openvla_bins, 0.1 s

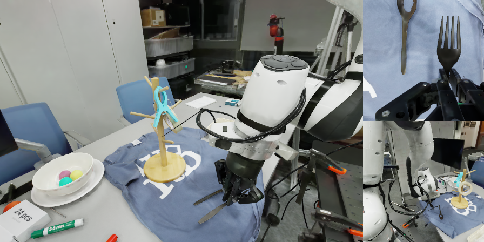R 121 200 453, -12 86 50, 55 48 -69, 12. Camera 470, -4 -89 -45

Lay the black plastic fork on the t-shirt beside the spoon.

128 134 131 127 129 128 0
